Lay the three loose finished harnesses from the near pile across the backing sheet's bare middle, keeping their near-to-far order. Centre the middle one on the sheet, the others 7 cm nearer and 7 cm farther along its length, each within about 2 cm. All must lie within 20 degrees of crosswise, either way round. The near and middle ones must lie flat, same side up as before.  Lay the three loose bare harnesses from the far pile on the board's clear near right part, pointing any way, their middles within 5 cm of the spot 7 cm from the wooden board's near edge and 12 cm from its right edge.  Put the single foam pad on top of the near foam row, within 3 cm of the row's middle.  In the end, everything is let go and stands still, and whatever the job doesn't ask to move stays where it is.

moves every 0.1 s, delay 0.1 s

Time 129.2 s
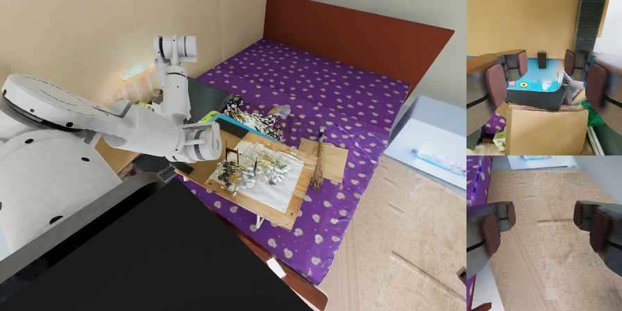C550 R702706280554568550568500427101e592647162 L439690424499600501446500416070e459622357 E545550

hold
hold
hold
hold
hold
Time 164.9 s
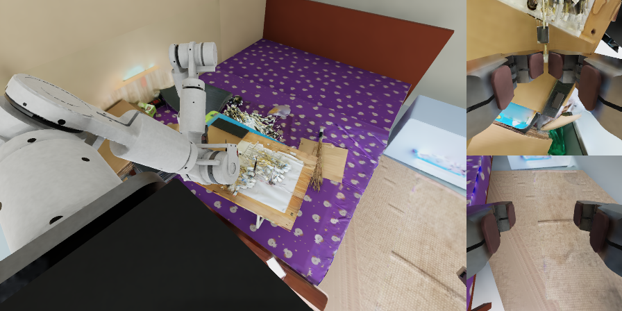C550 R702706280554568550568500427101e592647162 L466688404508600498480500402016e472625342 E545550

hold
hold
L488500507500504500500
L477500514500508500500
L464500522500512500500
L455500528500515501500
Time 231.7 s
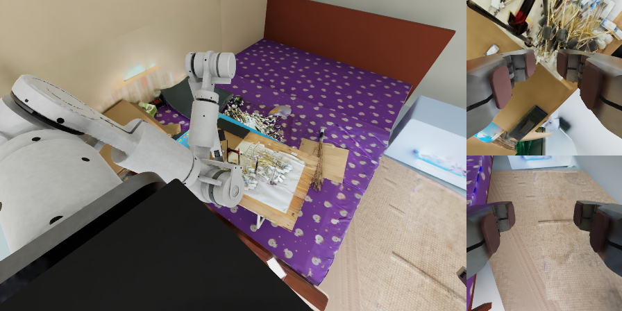C550 R702706280554568550568500427101e592647162 L485689396513599501513499401045e476628331 E545550

hold
hold
hold
hold
hold
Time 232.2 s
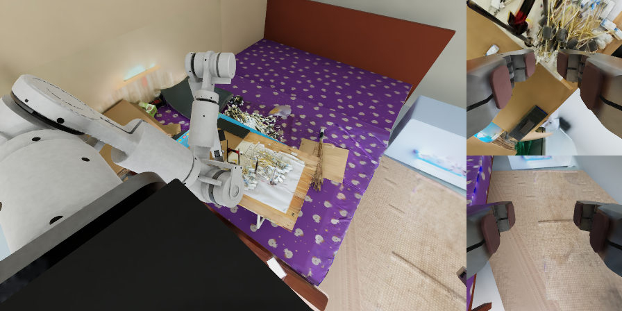C550 R702706280554568550568500427101e592647162 L485689396513599501513499401044e476628331 E545550

hold
hold
hold
hold
hold
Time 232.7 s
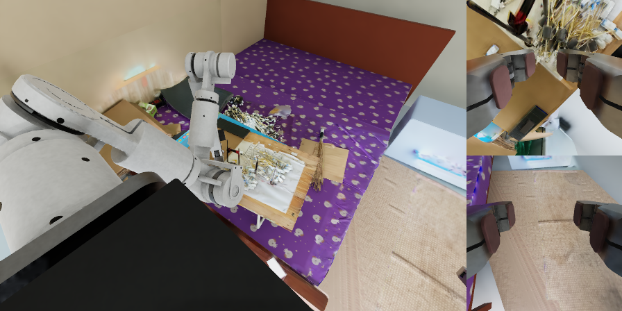C550 R702706280554568550568500427101e592647162 L485689396513599501513499401044e476628331 E545550

hold
hold
hold
hold
hold
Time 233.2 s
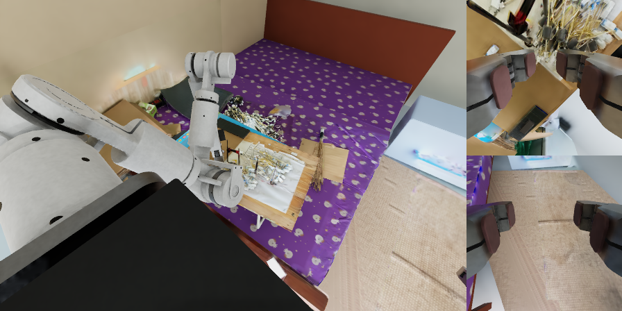C550 R702706280554568550568500427101e592647162 L485689396513599501513499401043e476628331 E545550

hold
hold
hold
hold
hold
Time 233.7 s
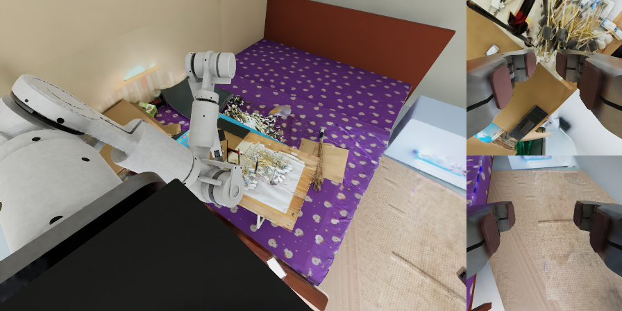C550 R702706280554568550568500427101e592647162 L485689396513599501513499401043e476629331 E545550

L500505501500504501490
L501509501500507502489
L500511500499506502492
L500511501499505502500
L501509501500503501507
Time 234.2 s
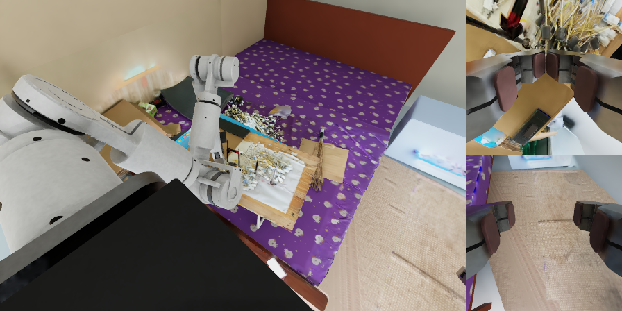C550 R702706280554568550568500427101e592647162 L486693396511599499506499400021e475629331 E545550

L501507500e492506498
L500504499e492505500
L499502500
hold
hold
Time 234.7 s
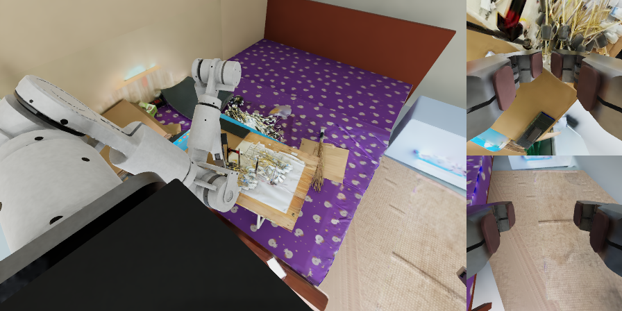C550 R702706280554568550568500427101e592647162 L486695397511599500504500400023e472631331 E545550

hold
L500500499
L500499499
L500499500500500500493
L500499500500500500493
hold
L500500500
L500501500500500500496e494503502
Le493503502
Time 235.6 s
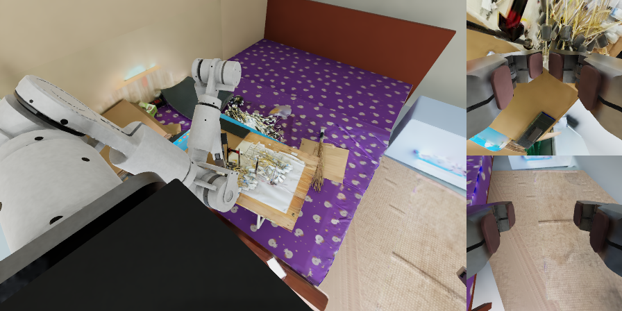C550 R702706280554568550568500427101e592647162 L486695397511599500504500400017e472631331 E545550

L499500500500500501506
hold
L501497501
L500495500
L499492500
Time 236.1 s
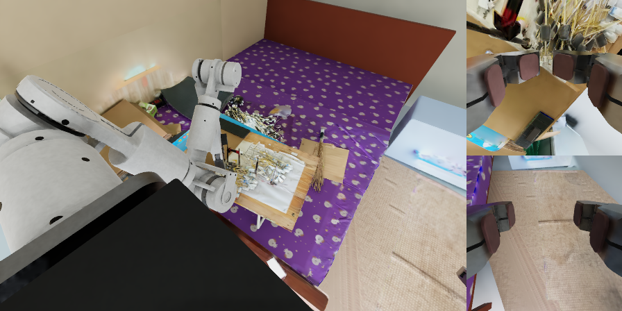C550 R702706280554568550568500427101e592647162 L486695396510599499504499400011e471632331 E545550

L500489500
L501493501500500500505
L501498501e495502503
Le494503501
L499500500500500500505
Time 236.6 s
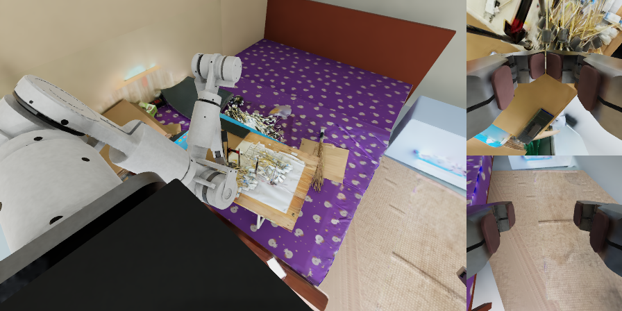C550 R702706280554568550568500427101e592647162 L487691397510599500504499400013e472631333 E545550

hold
hold
L500500500500500500506
hold
hold
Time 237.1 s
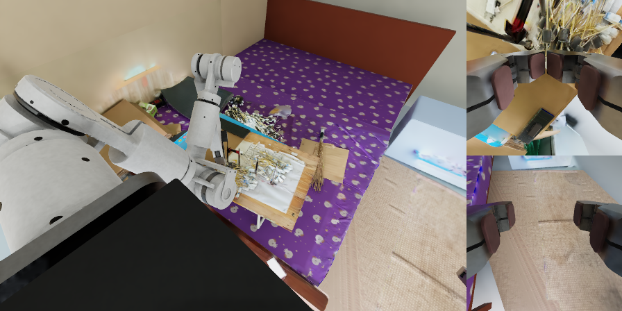C550 R702706280554568550568500427101e592647162 L487691397511599500504499400012e471631334 E545550

hold
hold
hold
hold
hold
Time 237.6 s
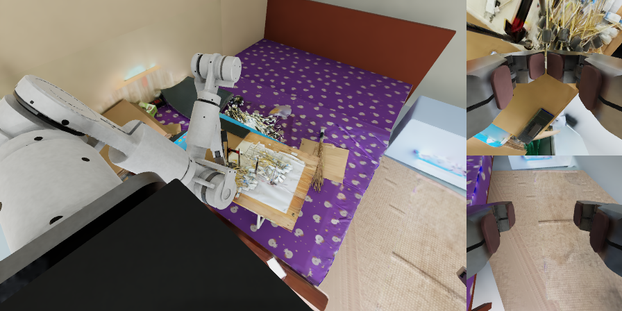C550 R702706280554568550568500427101e592647162 L487691397511599500504499400011e471631334 E545550

L500500500500500500506
hold
hold
hold
hold
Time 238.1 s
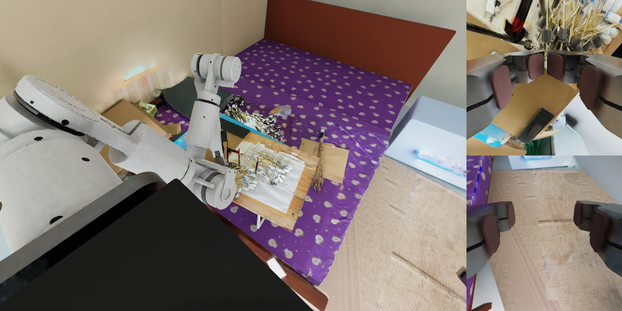C550 R702706280554568550568500427101e592647162 L486691397511599500504499400012e471631334 E545550

hold
hold
hold
L500500500500500500505
hold
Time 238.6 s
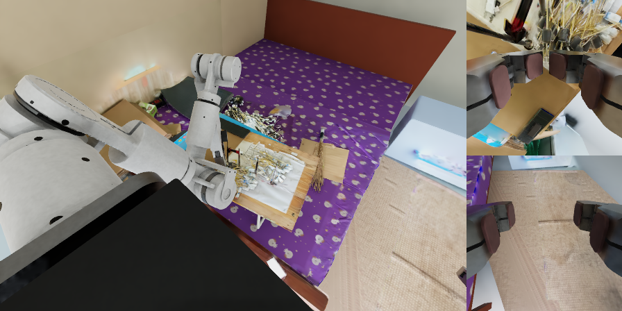C550 R702706280554568550568500427101e592647162 L486691397511599500504499400013e471631334 E545550

hold
L500500500500500500505
hold
hold
hold
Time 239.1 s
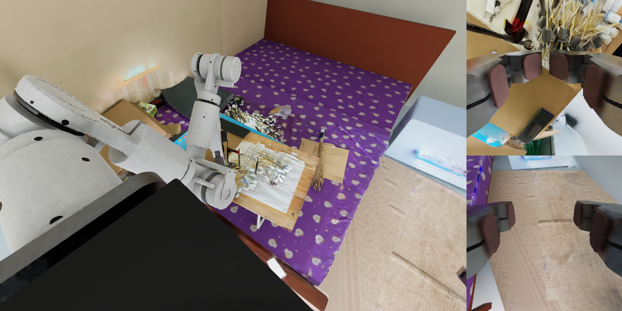C550 R702706280554568550568500427101e592647162 L487691397511599500504499400010e471631334 E545550

hold
L499500500500500500505
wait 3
L500499500500500500513
L500497500500500500513
L500497500500500500516
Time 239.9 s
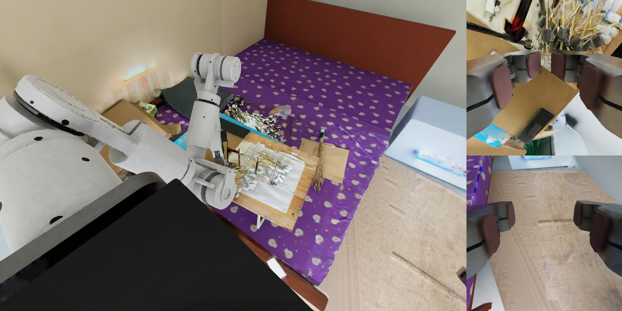C550 R702706280554568550568500427101e592647162 L486691397510599499504499400023e471631334 E545550

L500497500500500500511
hold
hold
hold
hold
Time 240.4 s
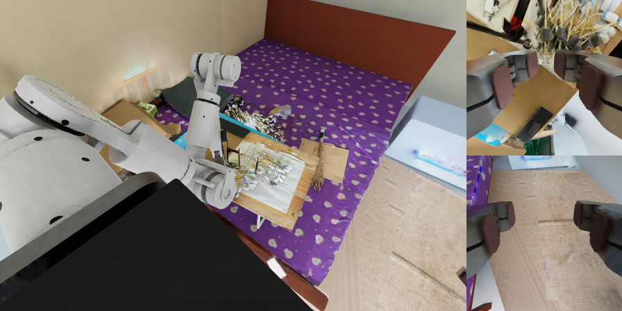C550 R702706280554568550568500427101e592647162 L486691396510599499504499400035e471631334 E545550

hold
hold
hold
hold
hold
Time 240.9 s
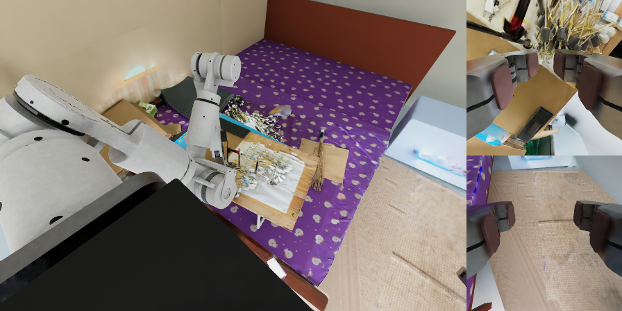C550 R702706280554568550568500427101e592647162 L486690396510599499504499400035e471631334 E545550

hold
hold
hold
hold
hold
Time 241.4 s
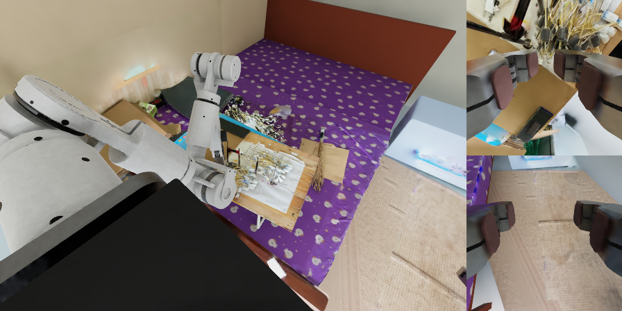C550 R702706280554568550568500427101e592647162 L486690396510599499504499400036e471631334 E545550

hold
hold
hold
hold
hold
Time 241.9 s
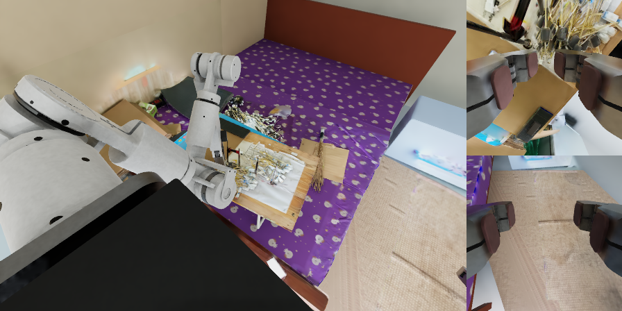C550 R702706280554568550568500427101e592647162 L486690396510599499504499400036e471631334 E545550

hold
hold
hold
hold
hold
